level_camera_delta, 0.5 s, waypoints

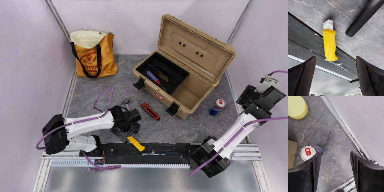R 490 705 358, 43 59 69, 85 1 -53, 56. L -93 883 241, 3 100 5, 66 -6 75, 73. Camera 954, -2 87 49, 100 3 0

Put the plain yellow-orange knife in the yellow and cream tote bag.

R500500500500500500501 L490507494497501506501
